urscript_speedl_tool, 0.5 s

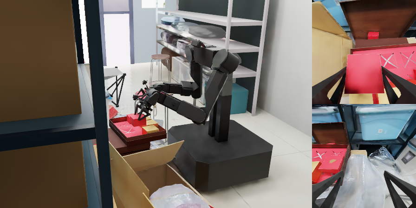R -128 718 2106, -86 39 -33, -35 2 94, 99. L -111 688 1656, -59 75 -30, -35 10 93, 80. Camera 829, 0 34 94, 100 0 0

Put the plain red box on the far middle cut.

speedl(in_tool([0.000, 0.000, 0.000, 0.00, 0.00, 0.00]), a=5) # right
rq_move(2) # right
speedl(in_tool([-0.019, 0.115, 0.017, -0.19, 0.00, 0.21]), a=5) # left
rq_move(57) # left
